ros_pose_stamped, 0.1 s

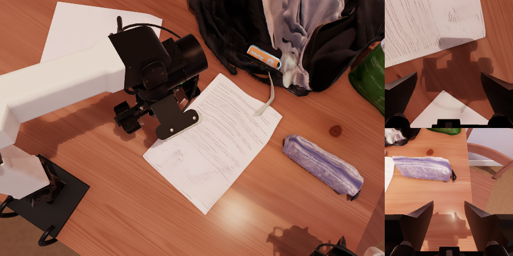R 224 -289 156, 64 -1 -77, 0 -100 1, 50. L 270 161 138, -2 -1 -100, -88 47 1, 86. Camera 147 11 753, 20 12 -97, 52 -86 0
right_pose: {position: {x: 0.2240, y: -0.2890, z: 0.1563}, orientation: {x: 0.941, y: 0.001, z: 0.338, w: 0.003}}
right_gripper: {position: 0.0498}
left_pose: {position: {x: 0.2697, y: 0.1613, z: 0.1378}, orientation: {x: 0.516, y: -0.857, z: -0.001, w: 0.009}}
left_gripper: {position: 0.0857}

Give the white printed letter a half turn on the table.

finished: true
